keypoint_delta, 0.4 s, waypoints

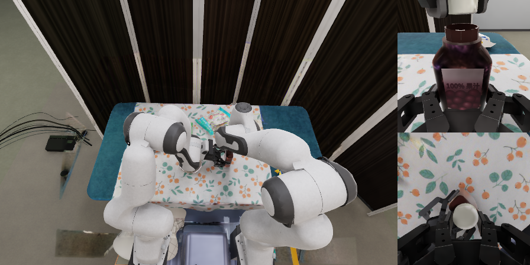R 195 990 573, 0 100 1, 67 0 -74, 37. L 192 1105 571, 94 34 -1, -1 0 -100, 57. Camera 1176, 2 83 56, 100 -2 0

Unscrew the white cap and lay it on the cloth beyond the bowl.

R498501498523500473474500527 L501501499501500538500501459
